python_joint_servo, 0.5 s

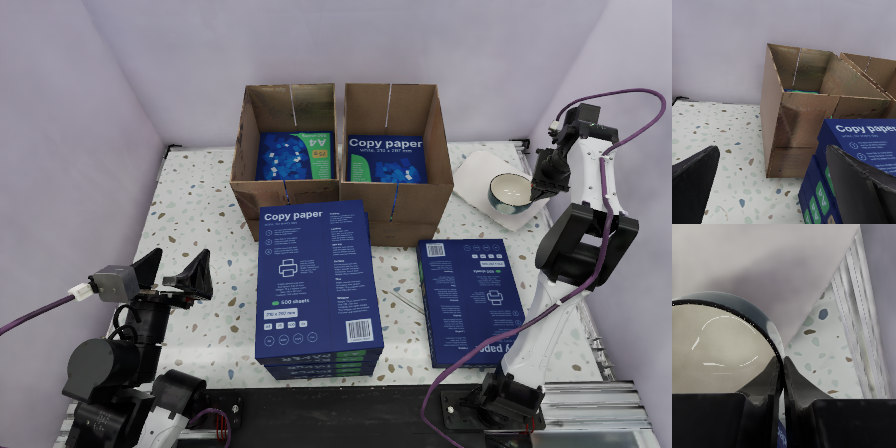R joints -22 134 130 -65 0 -1, 474 -487 106, 33 -13 -94, -35 -94 0, 4. L joints -17 5 27 -10 -13 -8, 206 274 309, 98 -7 20, -10 -98 17, 87. Camera -80 -1 851, 54 1 -84, 0 -100 -2
right.servo_j([-0.379, 2.345, 2.265, -1.126, -0.005, -0.016])
right.gripper.move(0.004)
left.servo_j([-0.294, 0.083, 0.476, -0.181, -0.226, -0.133])
left.gripper.move(0.087)

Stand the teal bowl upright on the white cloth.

right.servo_j([-0.386, 2.363, 2.144, -0.947, 0.003, -0.010])
right.gripper.move(0.000)
